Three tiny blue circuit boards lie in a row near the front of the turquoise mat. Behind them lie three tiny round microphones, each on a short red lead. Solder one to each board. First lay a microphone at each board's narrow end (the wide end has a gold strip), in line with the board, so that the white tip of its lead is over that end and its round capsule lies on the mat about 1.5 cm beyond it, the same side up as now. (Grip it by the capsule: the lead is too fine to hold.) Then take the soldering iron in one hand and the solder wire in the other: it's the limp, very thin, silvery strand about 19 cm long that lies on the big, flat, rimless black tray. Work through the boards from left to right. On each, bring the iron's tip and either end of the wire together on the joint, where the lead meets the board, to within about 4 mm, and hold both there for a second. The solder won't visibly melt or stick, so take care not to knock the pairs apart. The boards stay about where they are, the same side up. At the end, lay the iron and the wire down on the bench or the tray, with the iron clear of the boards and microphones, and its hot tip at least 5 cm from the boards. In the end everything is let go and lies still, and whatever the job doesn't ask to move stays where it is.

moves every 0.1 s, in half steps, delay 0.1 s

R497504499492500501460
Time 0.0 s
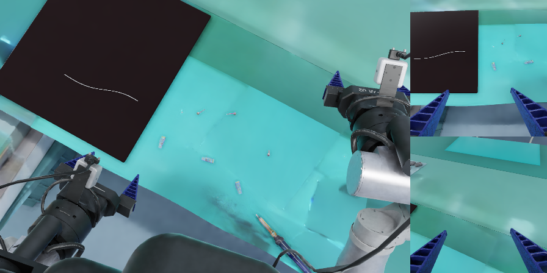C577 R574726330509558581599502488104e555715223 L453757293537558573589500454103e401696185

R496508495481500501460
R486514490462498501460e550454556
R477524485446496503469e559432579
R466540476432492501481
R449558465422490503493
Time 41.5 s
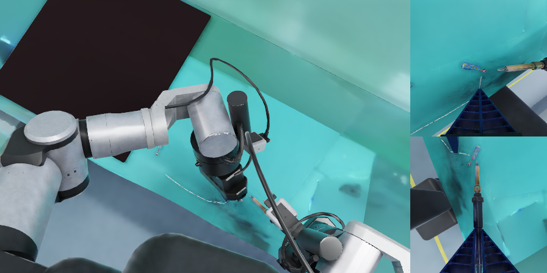C577 R542764256481596520572500569011e602677206 L511775275519591462561459432001e440698286

R553562423535530532490e493440352 L494506472529542504499
R541582432530524525490e471504379 L494512479526536501499
R524574444511514513490e474528429 L495512485517524500499
R511546477499506504490 L497508486509514501500
R504516505 L499504496504506501499
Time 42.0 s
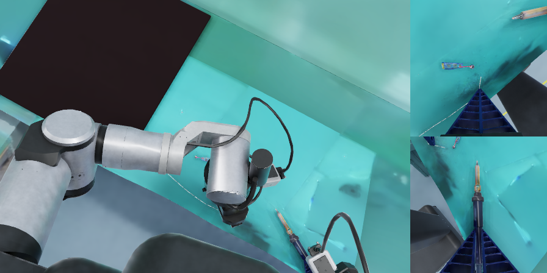C577 R552778244469581550585500552011e600669174 L510778270506598482534481408001e445696286

R503510503 L499500496
R501504504
hold
R500500500 L500500500
hold
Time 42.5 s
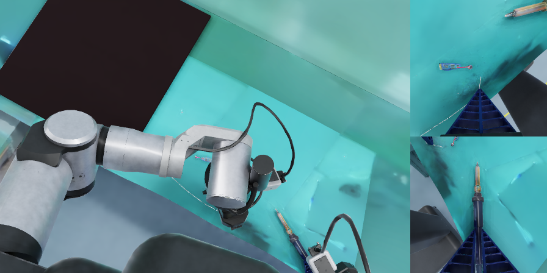C577 R552779244469580551585500552011e600670174 L510778269506598483533482407001e445696286

hold
hold
hold
R500498500500500500530 L500500500500500500519
R500498500500500500530 L500498500500500500519
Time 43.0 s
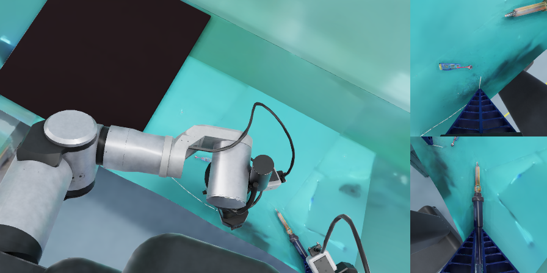C577 R552779244469580551585500552014e600670174 L510778269506598484533482407003e445696286

R502494499500500500523 L498486501500498500513
R502490499500500500505 L498472501
R502476499497500499500 L481442513503484497500
R503466501 L466422523507468495500
R508454505492506495500 L437418538511448494500
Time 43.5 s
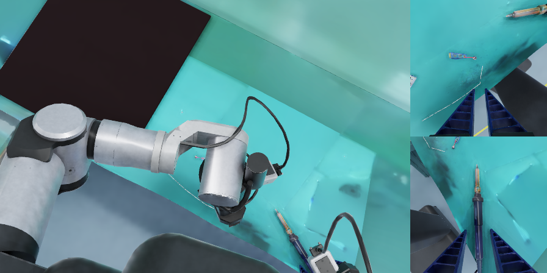C577 R553775243469581550586501552039e601667175 L507770272508599486542484410019e440694288

R515446505486512492500 L417420547514432491500
R512450510486512490500 L415440548514434493500
R517462511483512489500 L428456537513444495500
R512474510486510492500 L451474524508462499500
R510484511492506495500 L471484515506478500500
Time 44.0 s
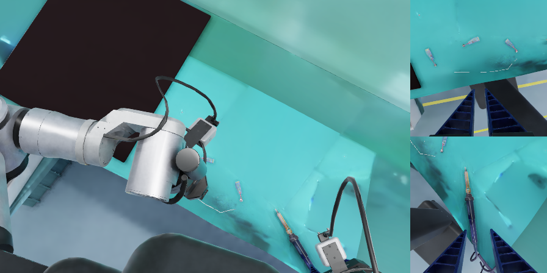C577 R557765244481589540591501542039e604659180 L488755283515599505582491444019e416688290

R504494505 L488494507502490499500
R500496506 L496498501e493486505
Le498488505
hold
hold
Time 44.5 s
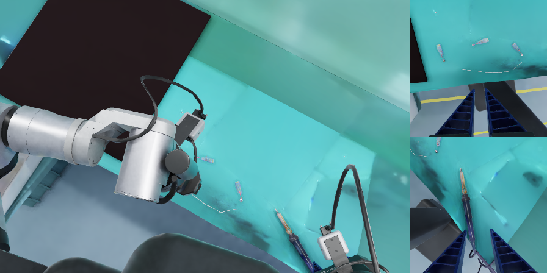C577 R558764244483591538592500539039e604658182 L486753285514599508586491450019e413686290

hold
hold
hold
hold
hold
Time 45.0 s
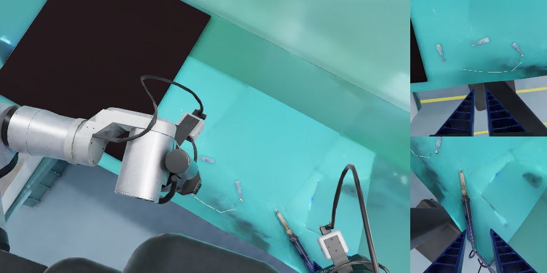C577 R558764245483591538592500540039e604658182 L486753285514599507586491450019e413686290

hold
hold
hold
hold
hold
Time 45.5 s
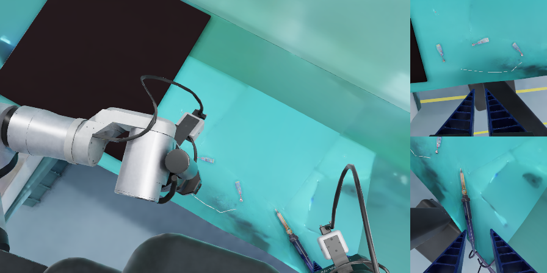C577 R558764245483591538592500540039e604658182 L486753285514599507586491450019e413686290

hold
hold
hold
hold
hold
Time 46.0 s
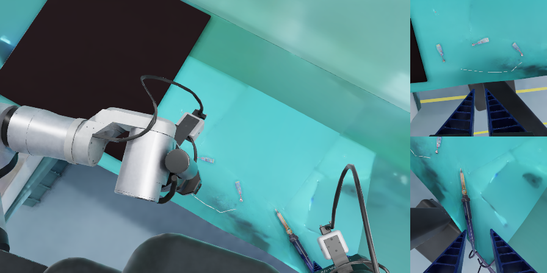C577 R558764245483591538592500540039e604658182 L486753285514599507586491450019e413686290

done
